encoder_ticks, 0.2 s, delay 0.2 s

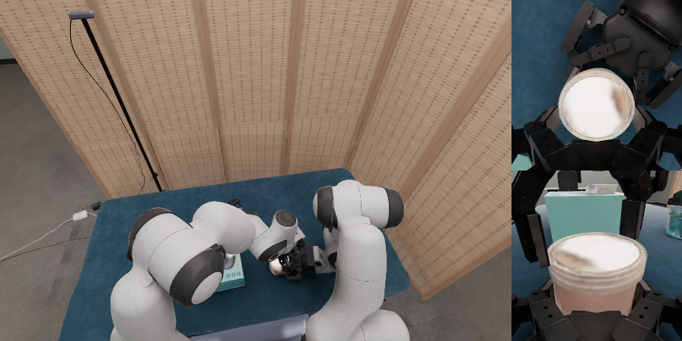R joints -1 34 -13 -148 86 98 133, 325 -109 20, 11 96 -25, 99 -11 0, 75. L joints -31 12 -16 -141 10 152 -37, 321 -106 70, 1 2 -100, -90 -44 -2, 80. Camera -123 10 1106, 68 -4 -73, -6 -100 -1
2036,2440,1905,361,3022,3161,3556,75,1696,2190,1862,445,2158,3777,1632,80

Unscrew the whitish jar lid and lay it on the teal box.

2039,2440,1904,360,3018,3166,3554,35,1678,2200,1880,445,2129,3795,1469,41
